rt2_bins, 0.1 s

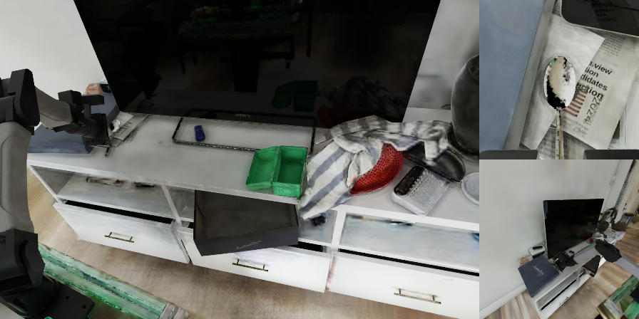R 472 340 14, 61 24 -75, 40 -92 3, 5. Camera -27 -467 700, 60 37 -71, 42 -90 -11

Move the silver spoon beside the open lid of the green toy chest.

0 128 128 135 128 128 128 255
